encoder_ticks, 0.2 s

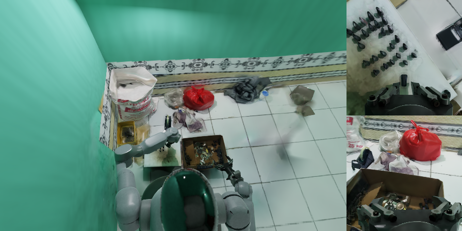R joints -106 76 55 116 9 -13 -32, 315 -324 255, 80 24 -55, 29 -96 2, 97. L joints 6 -71 57 -71 -153 -23 -72, 453 50 138, 1 8 -100, 82 -58 -4, 22. Camera 46 35 1534, 44 -2 -90, -4 -100 0
838,2913,2676,3364,2150,1896,1679,97,2112,1235,2701,1244,309,1788,1224,22

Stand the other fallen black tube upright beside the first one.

838,2913,2676,3364,2150,1896,1679,97,2140,1270,2623,1263,266,1890,1232,23
